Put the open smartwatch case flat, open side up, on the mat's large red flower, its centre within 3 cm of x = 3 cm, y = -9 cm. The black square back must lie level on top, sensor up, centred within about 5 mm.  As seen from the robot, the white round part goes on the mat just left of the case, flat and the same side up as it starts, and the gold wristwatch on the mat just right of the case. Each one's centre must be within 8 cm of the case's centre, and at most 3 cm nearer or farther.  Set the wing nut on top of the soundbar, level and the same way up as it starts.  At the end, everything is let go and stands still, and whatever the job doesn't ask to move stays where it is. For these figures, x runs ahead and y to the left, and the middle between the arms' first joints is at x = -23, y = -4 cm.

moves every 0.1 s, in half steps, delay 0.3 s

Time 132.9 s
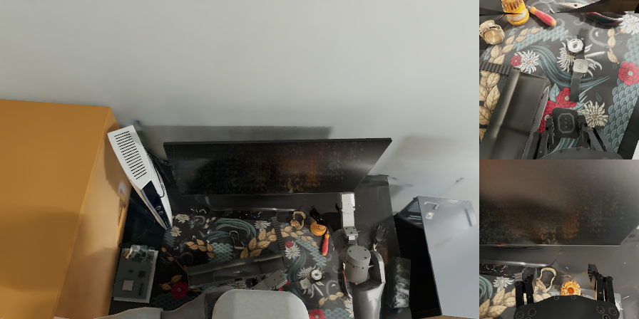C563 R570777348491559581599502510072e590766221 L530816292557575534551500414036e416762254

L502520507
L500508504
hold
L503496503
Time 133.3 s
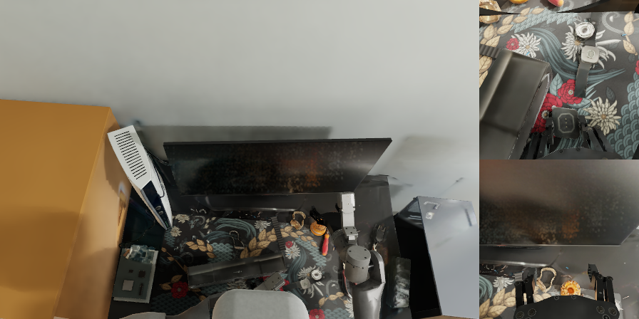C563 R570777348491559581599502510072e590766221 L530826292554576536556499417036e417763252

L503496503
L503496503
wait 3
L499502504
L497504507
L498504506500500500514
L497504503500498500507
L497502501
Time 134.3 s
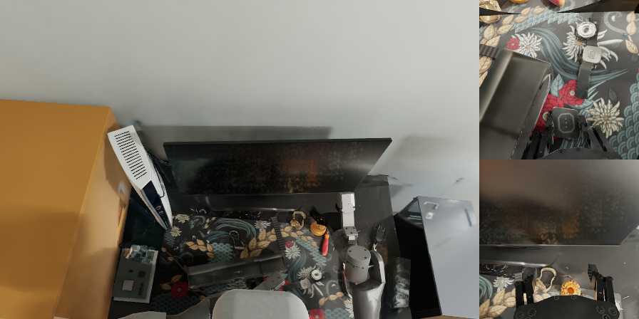C563 R570777348491559581599502510072e590766221 L530827293555575536556499417036e418763252

L497502501
hold
hold
hold
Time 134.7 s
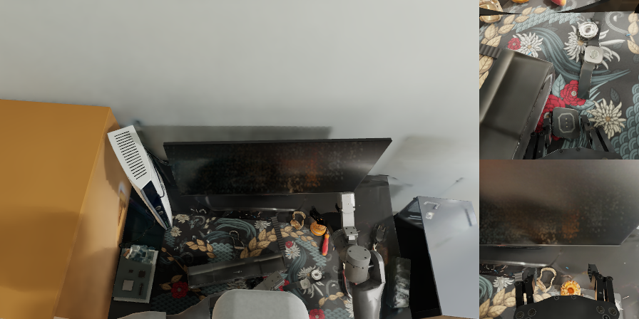C563 R570777348491559581599502510072e590766221 L530827293555575537557499418043e418763252

hold
L498500499
L498498499
L498498499500500500485
L500498500500500500485
L500500500500500500490
L500500500500500500492
L500498500500500500492
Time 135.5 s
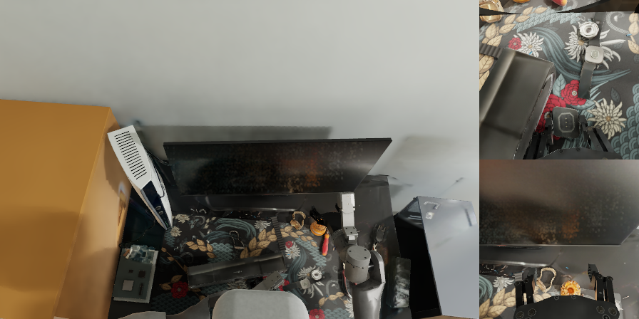C563 R570777348491559581599502510072e590766221 L530827293554575537557499418037e418763252

L500500500500500500492
L498500499
L497500501
L497500501500500500514
L500500500500502500506
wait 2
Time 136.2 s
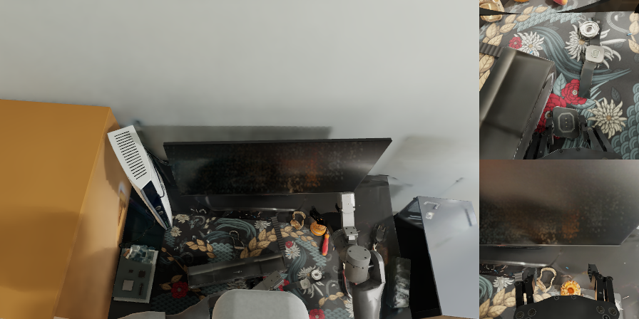C563 R570777348491559581599502510072e590766221 L529827293554575537557499418037e417763252

hold
hold
hold
hold
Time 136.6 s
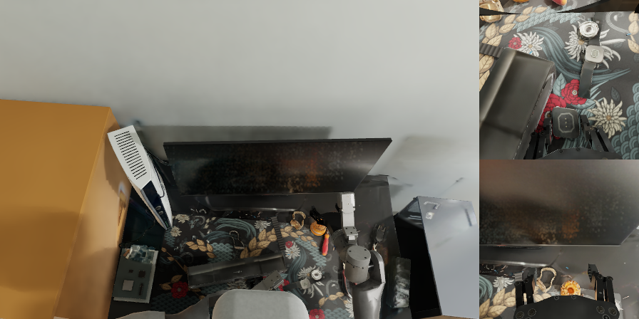C563 R570777348491559581599502510072e590766221 L529827293555575536556499417042e417763252

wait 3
L491486494
L483474489
L484450487500502500500
L486434486500506500500
Re519492501 L483424500501502498471
Re523490501 L475424514503494499471
R494514500499502497500 L455430545503466497482
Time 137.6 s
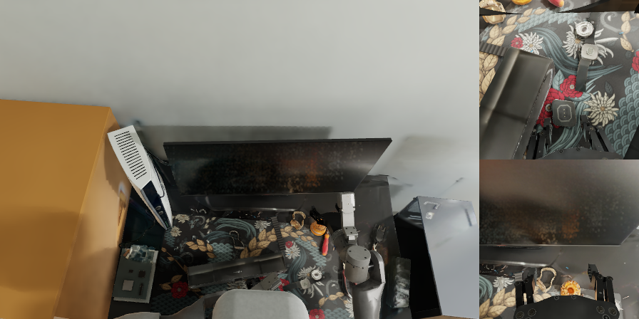C563 R570777348491559581599502510072e591766221 L526820291555576535555499416042e414761251

R481528499497504501500 L438438566501444496500
R460558497488516504500 L422456579501440496500
R450582496480526503500e411528519 L416464588501442496500
R428600493469536507484e367528534 L408484593503452497500
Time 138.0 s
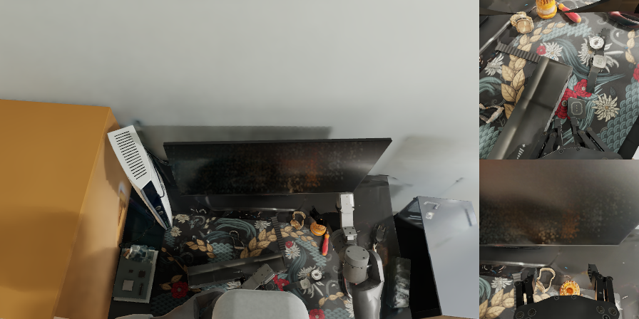C563 R570778348492559581600501509072e590766222 L518806297549575544567501425014e411759247

R428612491463546507484 L411496596506464496500
R432608497467540508489 L404514598504472500500
R451602500471532508500 L402518597504474500500
R482576502481520503500e479496537 L401518599507474498500
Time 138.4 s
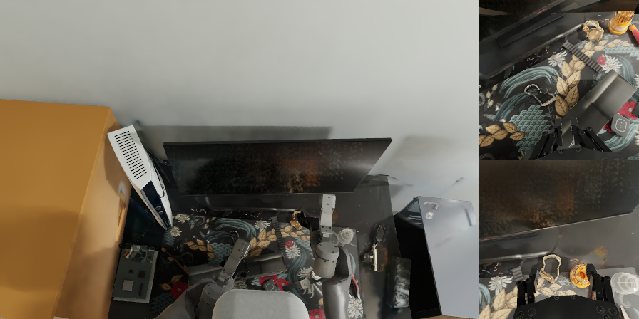C563 R562796347510571569599501485063e571771226 L502801315532573560589499454014e411760239

R499552502489512502500 L404520598507474498500
R509526499494506500500 L409520589504476500500
R505512498e531504508 L419516582504478500500
R503504499e540506507 L440510560504484500500e507506505
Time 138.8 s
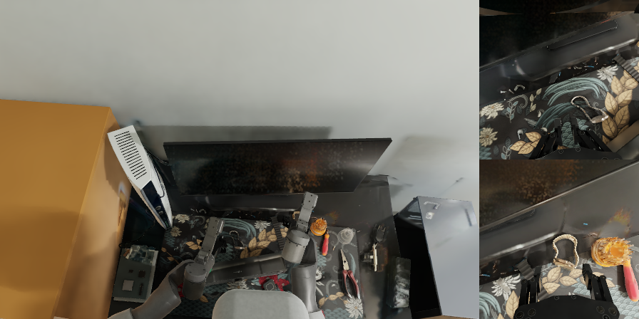C563 R554813347518582554594501466057e553770233 L483804334522570568596499471014e406757241

R509502499 L461508540502490501500e508508501
R503502497 L483506517
R504504495e517502500 L495502507
R504504495e517502500
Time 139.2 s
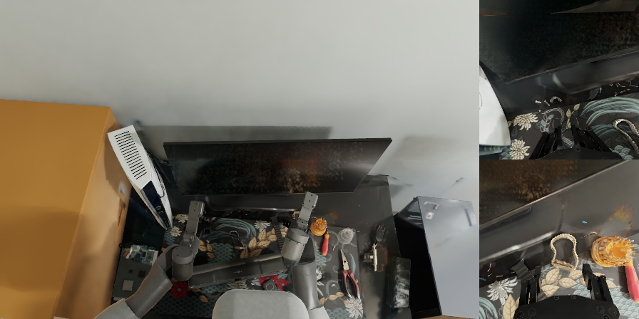C563 R554815348519583552594501465057e557771235 L469807348513568572599500483014e406756243

R504500500
hold
hold
hold
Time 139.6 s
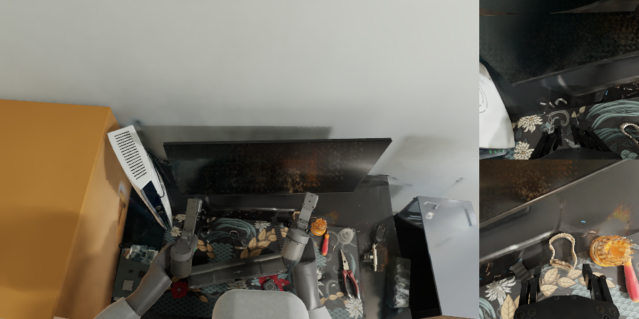C563 R555815347519583552593500464057e558771235 L468807349512568572599500484014e407757243

hold
hold
hold
R505510509
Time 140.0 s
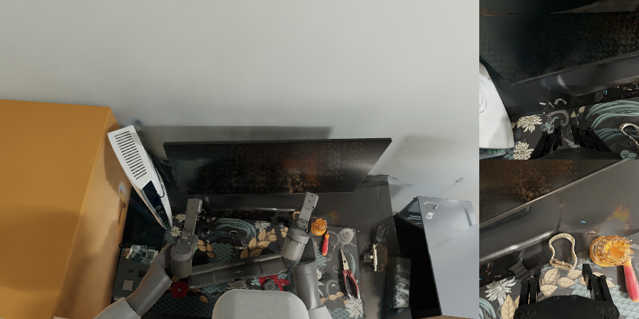C563 R555815347519583552593500464057e559771235 L468807349512568572599500484014e407757243

R511522517
R515536523e546500526
R519546529e554498532
R518542520
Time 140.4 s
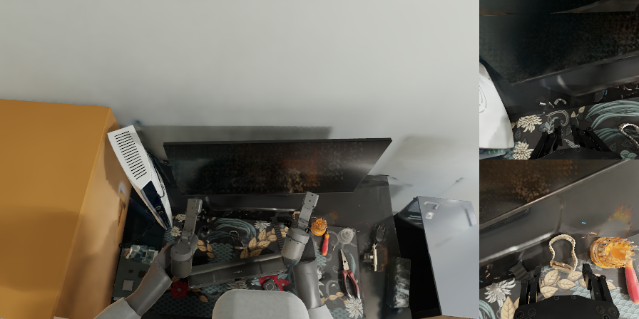C563 R555817348519583552593501464057e560771236 L468807349512568572599500484014e407757243

R506534507
R500526500
R501520498e527498508
R500510500500500500473e529498509
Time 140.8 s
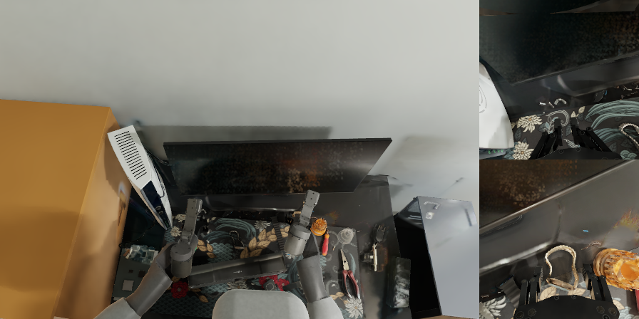C563 R558825352519583552593501464057e568771241 L468807349512568572599500484013e407757243

R504502501501498498473
R499500502501498498482
R500500500500500500485
R500500500500500500485
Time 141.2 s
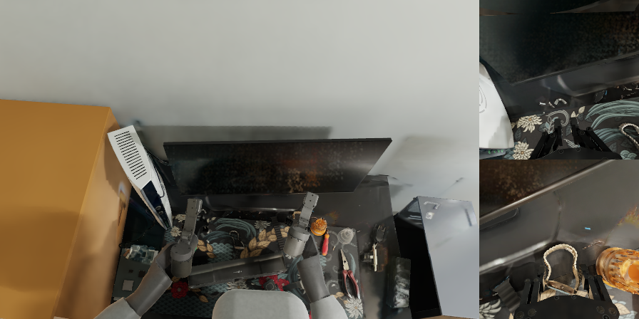C563 R558828352519583552593501464046e571770242 L468807349512568572599500484013e407757243

R500500500500500500485
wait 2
R500482500
R500462500
R493422497502492501490
R488396493502482501490
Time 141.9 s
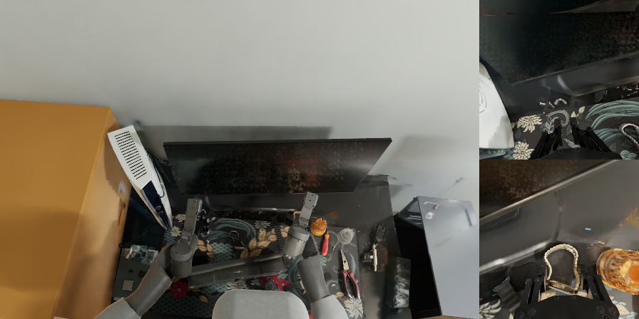C563 R558828352520583552594500465045e571770242 L468807349512568572599500484013e407757243

R480392479506468500490e539498483
R474402466508460501490e564494474
R479436460507460498490
R482460463507466498490
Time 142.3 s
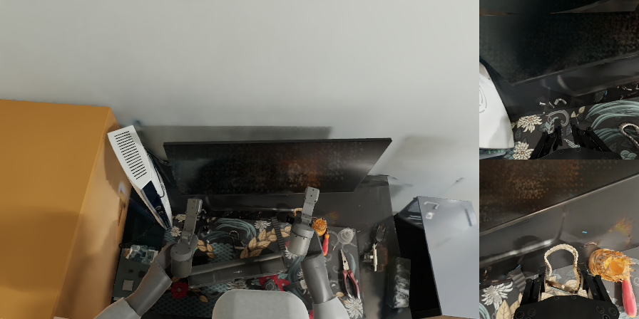C563 R556812350514583554597500474045e573770240 L468807349512568572599500484013e407757243

R483478455507466498490
R481482450507462498490e622454479
R485488440507454498490e648426483
R488490437507448498490
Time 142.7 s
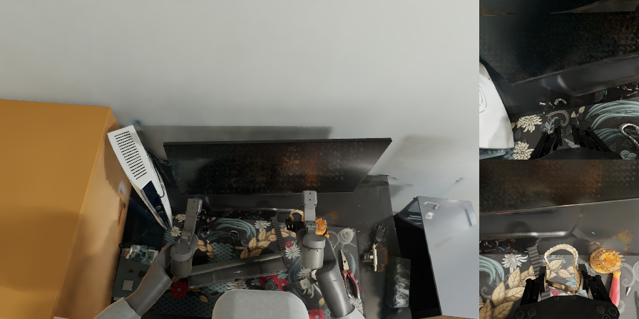C563 R551800343499580559600501501045e587767235 L468807349512568572599500484013e407757243

R491494419505438498490
R493498403504428500490
R502502402503428497490e611344492
R507502406500432496490
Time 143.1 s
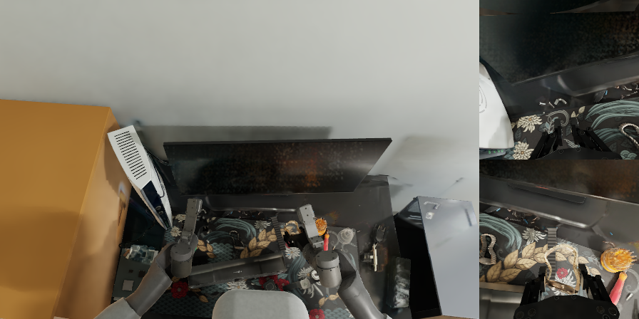C563 R547797331476577559594502535045e613753231 L468807349512568572599500484013e407757243

R508498419498440495490
R510498431498448493490
R507500438498452493490
R505500444496456494490
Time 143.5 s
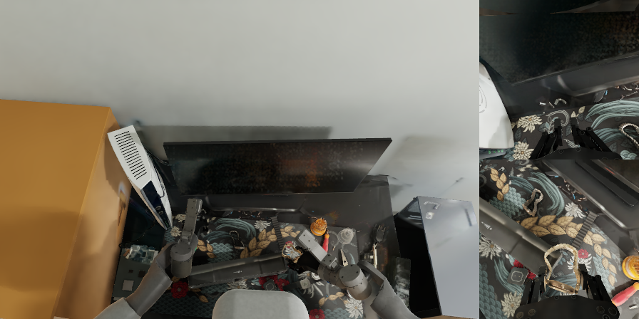C563 R545797312450576541565501576045e633726229 L468807349512568572599500484013e407757243

R504506452496460494490
R503510458498462493490
R499518463500466494490
R493524467500468496490
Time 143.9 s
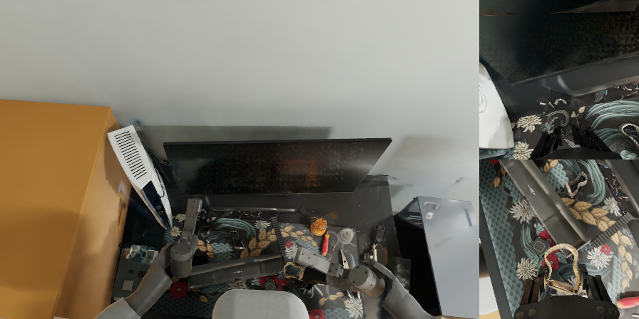C563 R546797299442579521534501594045e636717230 L468807349512568572599500484013e407757243

R492558467498466495490
R491586468500464496490
R490596477498470499490
R492592488498480499490
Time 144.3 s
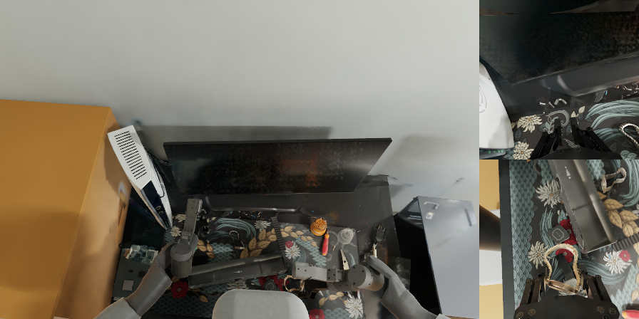C563 R546802291443582505509500600045e635720232 L468807349512568572599500484013e407757243

R495572496498490499490
R495552496
R498534499
R496524499
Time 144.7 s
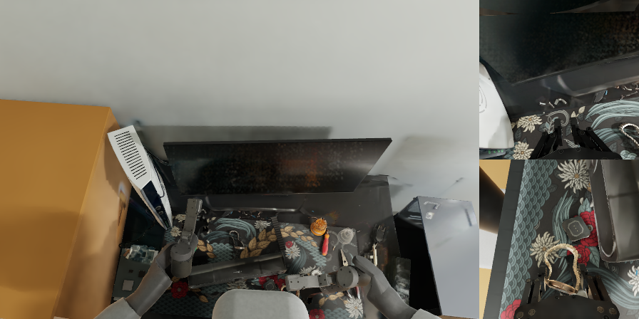C563 R545820287445583495490500600045e630731236 L468807349512568572599500484013e407757243

R496512499500500500514
R497504497500500500511
R496500499499500502509
R497500497
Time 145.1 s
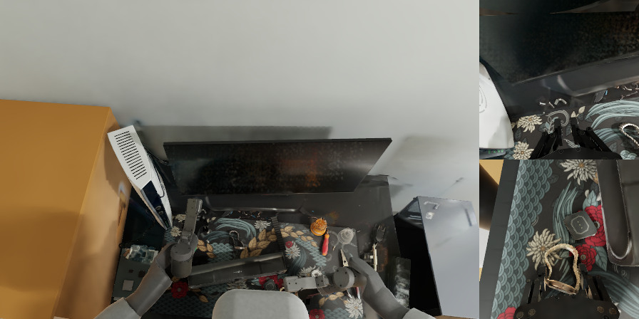C563 R545827287445583494489500599046e628735237 L468807349512568572599500484013e407757243

hold
hold
hold
hold
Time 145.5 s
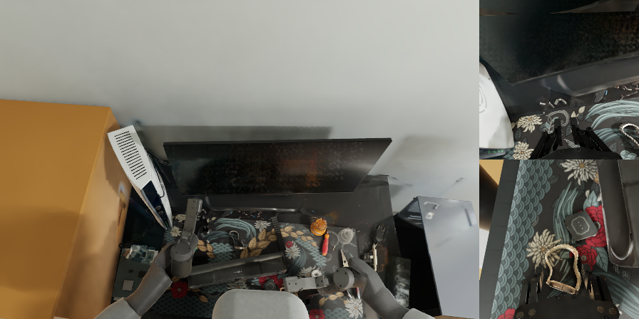C563 R545827287445583494489500599055e628735237 L468807349512568572599500484013e407757243

Le518516481
Le537530465
L501502496e548536459
Le555534457
L497502497e562536456
L493504495e572536453
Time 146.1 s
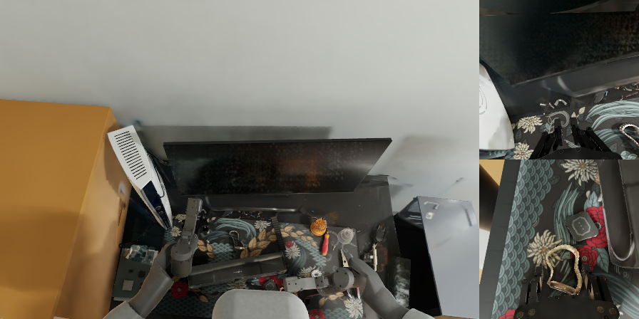C563 R545827287445583494489501599055e628735237 L468807350512568572599500484013e411760240

L491506494e578534453
L491506494e584532456
L490508494
L490508494
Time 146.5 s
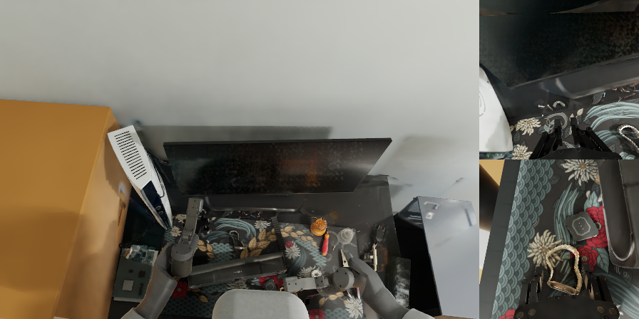C563 R545827287445583494489501599055e628735237 L469806350513567573599500483013e420765234

L491508494
L495506496
L496504499
L496502499
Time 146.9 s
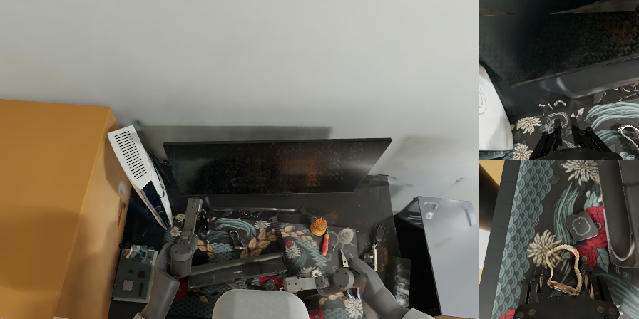C563 R545827287445583494489501599055e628735237 L468807350512568573599499484013e427768231

hold
hold
hold
hold
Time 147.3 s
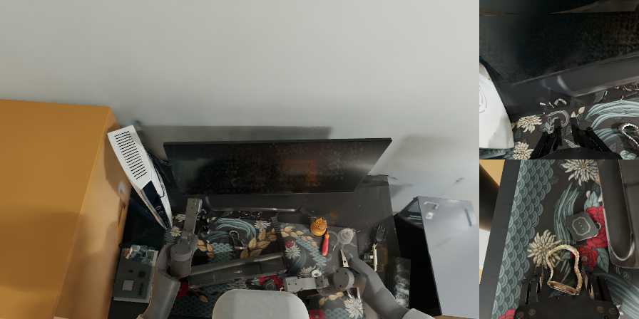C563 R545827287445583494489501599055e628735237 L468807349512568572599500484013e429769229

hold
R504484501 L496512509500512500500
R508468501 L493524519500524500500
R513454505 L478546534501542503500
R515446506 L476560544501556503500
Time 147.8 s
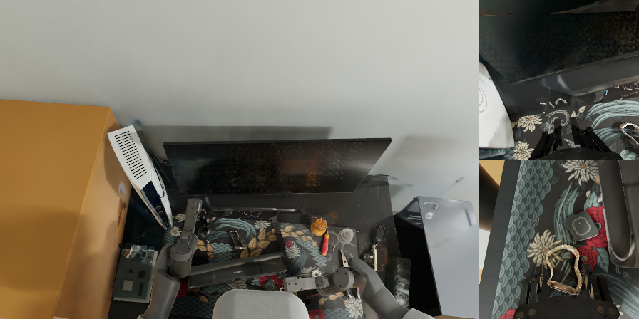C563 R545827287444583493489501599055e628734237 L468808349513568572598499482013e428768230

R528454515503510493500 L466556538500546506500
R543464523503518488500 L471540530500532504500
R571484538501524486490 L487520516499516502500
R595498554501530481490 L488508508
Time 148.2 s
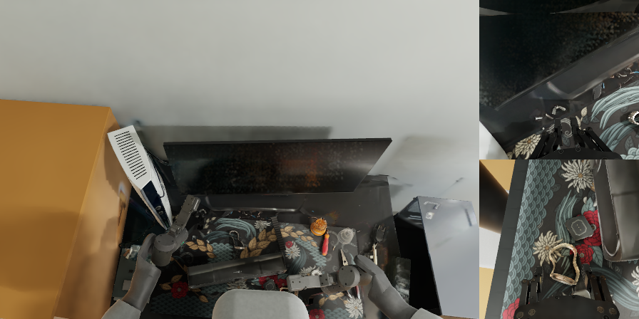C563 R547818287445583494491501600055e631729236 L467817355536567565588498453013e413761240

R601512559500526483493 L499500502
R594518556500518489500
R571518543500510494500
R550514532501506496500
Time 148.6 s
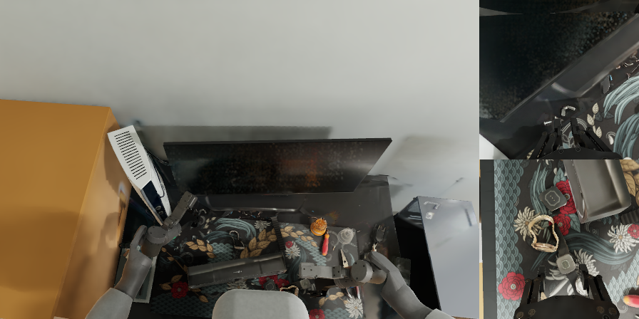C563 R559815294452588502507501600047e634723234 L464820358542568560583499444013e408758246

R521506517
R508500507
hold
hold
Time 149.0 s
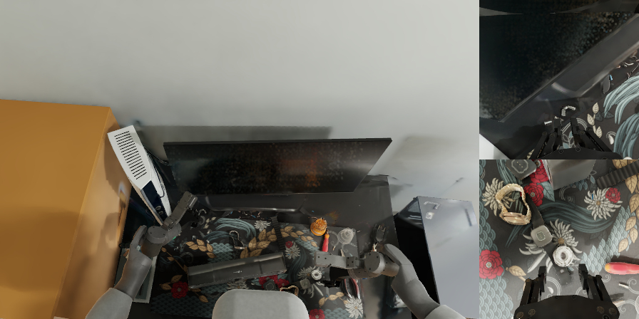C563 R573819302457590506515501599046e634722235 L464821358542568560583499444013e408758246

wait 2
R488512504500496500500
R474528505500492500500
R470540501500492500500
R476542501500494500500
R487534499
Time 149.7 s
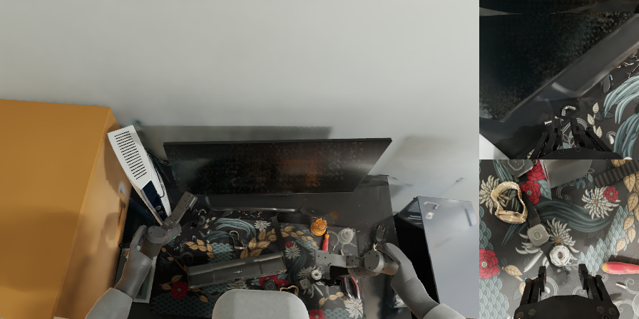C563 R573819303457590506514500599046e634723235 L464821358542568560583499444013e408757246

R496526500
R500514500500500500477
R501508498500500500477
R501504498500500500485
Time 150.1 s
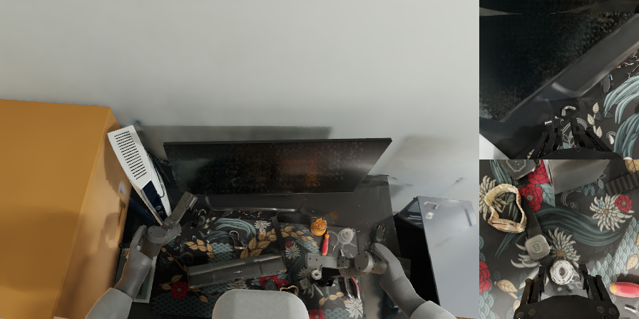C563 R568827304457590504510500600046e631730238 L464821358541568560583499444013e408757246

R501504498500500500490
R501504496498500499490
R501504496498500499490
R501504496
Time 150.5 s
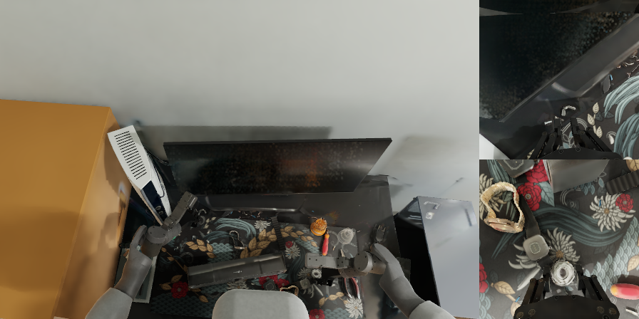C563 R568828304457590504510500600034e630731238 L464821358541568560583499444013e408757246

R501502498
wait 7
R501484498
R501466498
R486434499502508501490
R471414502504516501490
R431422484503526503490
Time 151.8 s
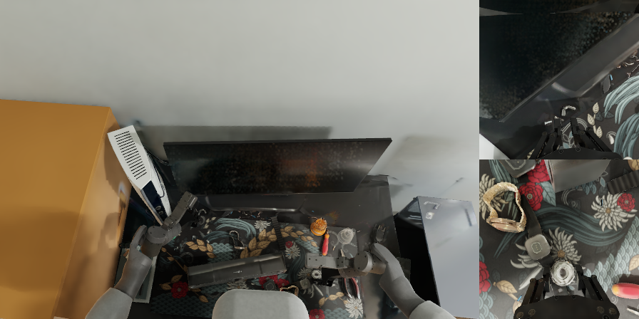C563 R568827303457590503510501600034e631730238 L464821358541568560583499444013e408757246

R403438468503538503490
R378458444500540504490
R373474435500538504490
R362486431500530506490
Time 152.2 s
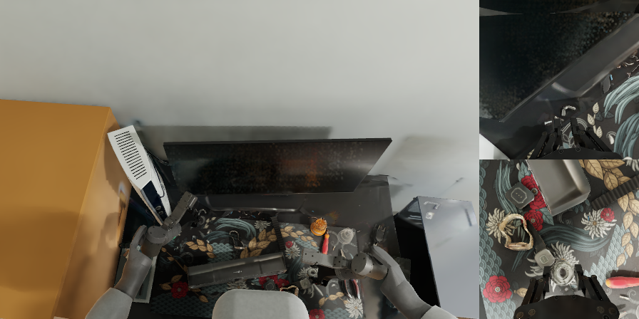C563 R560814302458590512527500596034e632726234 L464821358541568560583499444013e408757246

R360494435498526506490
R360516462497516503490
R362534485497506503490
R405552517500502500490
